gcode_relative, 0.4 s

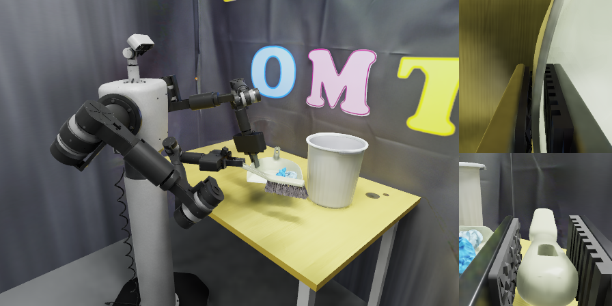R 441 -135 218, 96 -29 7, -29 -96 2, 22. L 497 12 151, 29 -3 -96, 75 -61 25, 6. Camera 504 -1153 627, -10 93 -34, 99 10 0

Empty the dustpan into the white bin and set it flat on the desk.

T1 G91 G1 X0.0 Y0.0 Z0.0 A0.0 B0.0 C0.0 S0.0
T2 G91 G1 X-28.9 Y48.9 Z149.9 A3.2 B-1.3 C-0.8 S0.0
